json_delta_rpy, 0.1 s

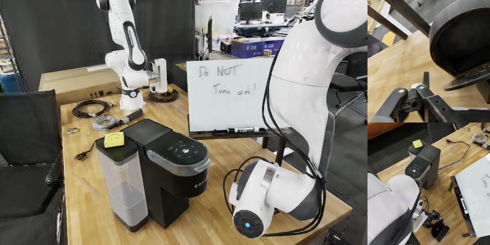R 429 -234 58, 21 -87 -44, -75 14 -65, 64. Camera 217 403 669, 61 -63 -48, -73 -68 -4

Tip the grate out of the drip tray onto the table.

{"arm": {"position": {"x": 1.2, "y": 8.1, "z": -2.6}, "rotation": {"roll": 3.4, "pitch": -0.3, "yaw": -0.1}}}
